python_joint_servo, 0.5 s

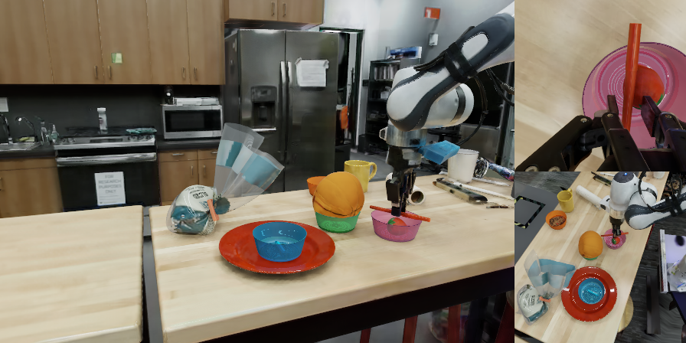R joints -3 -20 -14 -148 -6 129 -25, 400 -124 63, 0 0 -100, -21 98 -1, 30. Camera -63 645 373, 79 -57 -24, -59 -81 -1
arm.servo_j([-0.056, -0.347, -0.243, -2.575, -0.103, 2.260, -0.436])
arm.gripper.move(0.030)

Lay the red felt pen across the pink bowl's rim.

arm.servo_j([-0.055, -0.434, -0.229, -2.476, -0.105, 2.076, -0.429])
arm.gripper.move(0.083)
